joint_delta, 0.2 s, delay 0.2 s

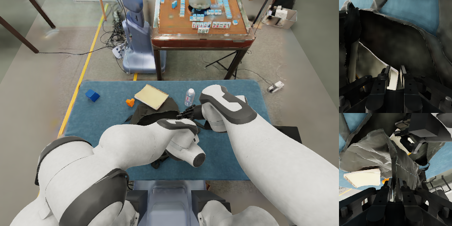R joints 48 4 -43 -138 71 128 32, 500 -71 203, 13 73 -67, -85 43 30, 10. L joints -8 30 -35 -131 89 127 -100, 446 -30 35, 56 33 -76, -65 -39 -65, 18. Camera 225 -18 890, 39 1 -92, 0 -100 -1

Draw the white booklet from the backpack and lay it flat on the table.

R500500500500500500500490 L497511505504506502500489
